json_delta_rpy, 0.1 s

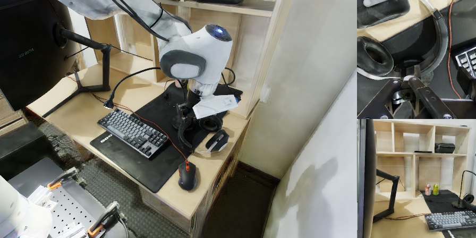R 568 -195 170, 13 23 -96, -85 52 1, 55. Camera 94 -466 628, 62 44 -65, 58 -82 0

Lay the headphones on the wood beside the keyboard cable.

{"arm": {"position": {"x": -7.7, "y": 0.7, "z": -6.7}, "rotation": {"roll": -0.2, "pitch": 0.0, "yaw": 1.7}}}
